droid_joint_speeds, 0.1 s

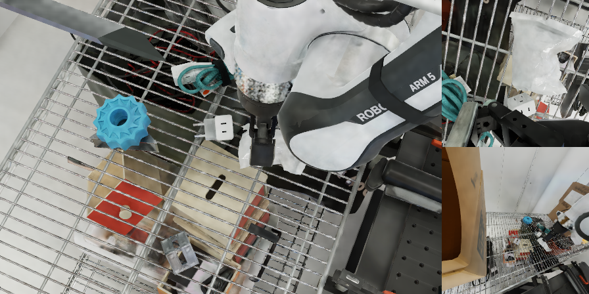R joints -7 29 6 -127 -7 156 -16, 544 -8 71, -2 -1 -100, -37 93 0, 89. Camera 446 332 845, 17 -34 -92, -90 -44 0

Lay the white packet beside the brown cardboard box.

[-0.06, 0.01, 0.03, -0.06, 0.02, 0.05, -0.07, 0.00]
